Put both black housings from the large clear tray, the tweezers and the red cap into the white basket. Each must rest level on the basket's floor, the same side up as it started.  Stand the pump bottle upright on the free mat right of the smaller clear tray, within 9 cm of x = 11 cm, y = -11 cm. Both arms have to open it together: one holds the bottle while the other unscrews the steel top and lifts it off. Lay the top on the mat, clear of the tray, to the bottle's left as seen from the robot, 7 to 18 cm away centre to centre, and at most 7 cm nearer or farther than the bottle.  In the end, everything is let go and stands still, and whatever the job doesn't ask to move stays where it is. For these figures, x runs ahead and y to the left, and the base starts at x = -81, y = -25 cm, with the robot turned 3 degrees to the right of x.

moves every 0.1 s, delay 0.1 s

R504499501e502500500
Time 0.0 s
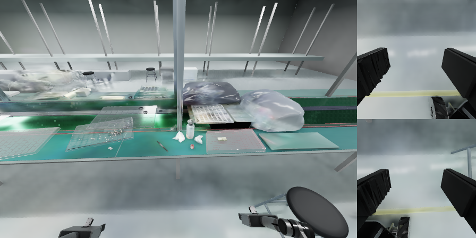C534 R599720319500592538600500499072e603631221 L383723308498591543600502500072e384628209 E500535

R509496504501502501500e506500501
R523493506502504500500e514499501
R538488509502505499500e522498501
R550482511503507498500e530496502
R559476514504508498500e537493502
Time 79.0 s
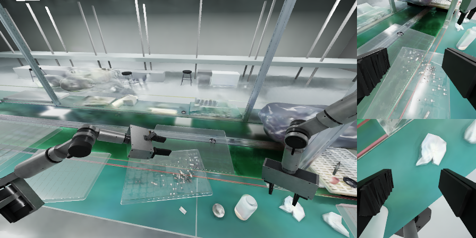C534 R605638311527596491570474434065e601499300 L485606350580553529535500406073e367596299 E500535

hold
hold
hold
hold
hold
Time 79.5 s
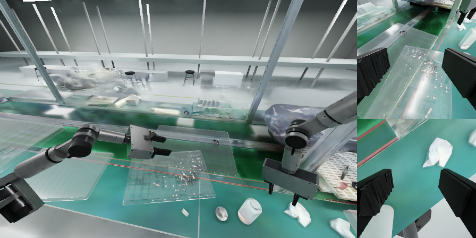C534 R605638311527596491570474434065e601499300 L485606350580553529535500406073e367596299 E500535

R499501505501499501500e500501500
R495505520503496501500e497504504
R489509540506492501500e493510509
R484512557509489502500e490515512
R479513570511486503500e487519514
R474513579512484502500e485524516
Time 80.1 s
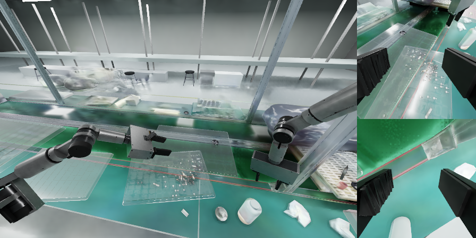C534 R599643332524597506580484442065e597505304 L485606350580553529535500406073e367596299 E500535

R470512584513483502500e484528517
R466511585514481502500e484531517
R465508582514481500500e485533516
R464505578514482499500e486535514
R464502572514483499500e487534512
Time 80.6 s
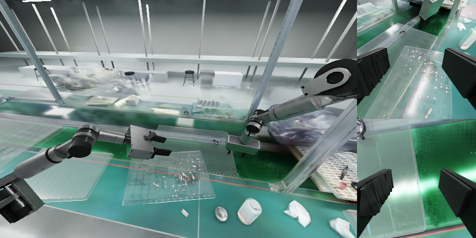C534 R581647379513592538596498471065e589520313 L485606350580553529535500406073e367596299 E500535

R467501560513484499500e489532509
R471499550512487499500e491528507
R477499539509490499500e492524505
R483499527507492499500e494518503
R490499514504495499500e497510502
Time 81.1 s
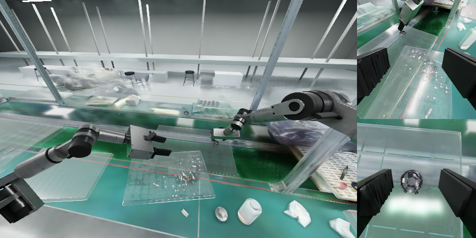C534 R565647407502581559600500497065e584535317 L485606350580553529535500406073e367596299 E500535

R497500505e499504501
hold
hold
hold
hold
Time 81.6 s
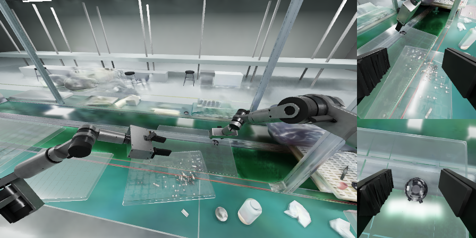C534 R563646410500579561600500500065e584537317 L485606350580553529535500406073e367596299 E500535

R500506500
R500512500
R500515499
R500515499
R501514500
R501514500
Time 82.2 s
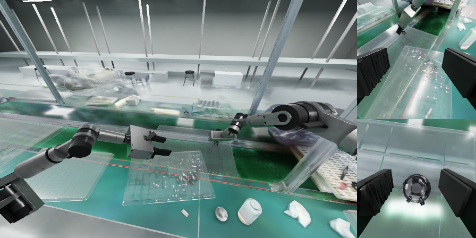C534 R563653410500579561600500500065e583542318 L485606350580553529535500406073e367596299 E500535

R500512499
R500506499500501500495
R500501500500501500495
R500500501500500500491
R500500500500500500495
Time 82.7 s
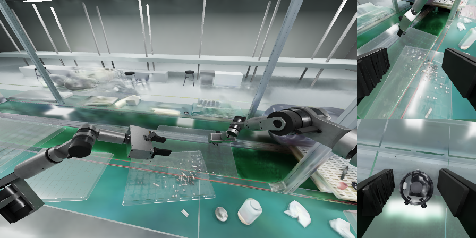C534 R563656410501579561600500499059e582545318 L485606350580553529535500406073e367596299 E500535

R500500500500500500491
R500500500500500500495
R500500500500500500491
R500500500500500500495
R500500500500500500491
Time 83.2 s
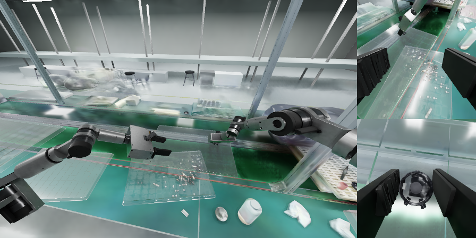C534 R563656410501579561600500499045e582546318 L485606350580553529535500406073e367596299 E500535

R500500500500500500495
R500500500500500500491
R500500500500500500495
R500500500500500500495
R500492500500500500495
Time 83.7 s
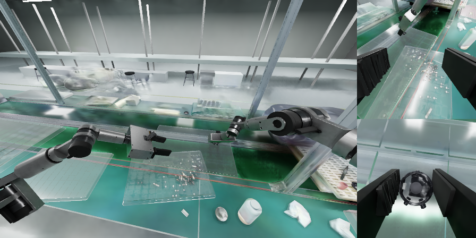C534 R563656410501579561600500499044e582544318 L485606350580553529535500406073e367596299 E500535

R500484500500500500505
R500474495499498500500
R501468489498496500500
R501466478497495500500
R502465469496495500500
